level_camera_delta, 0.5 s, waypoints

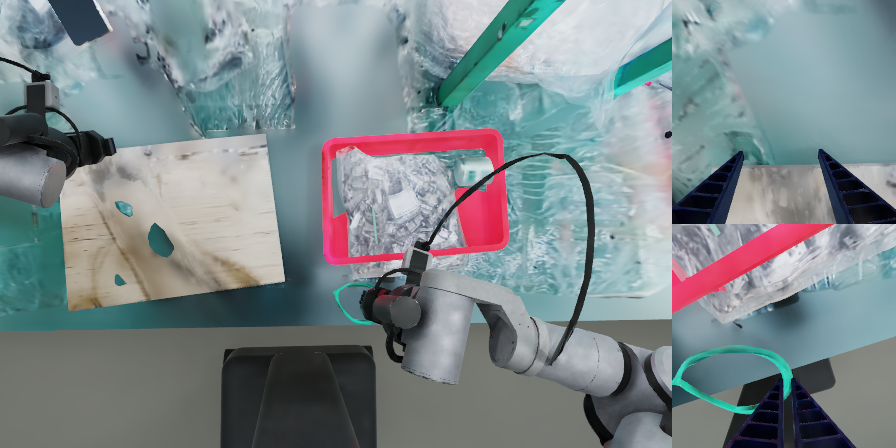R 167 778 -96, 0 100 -1, 94 0 -33, 9. L -383 836 211, -6 91 40, 99 0 13, 69. Camera 849, 10 99 8, 100 -10 0

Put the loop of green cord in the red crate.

R501465504501500500491 L501501492500500500501
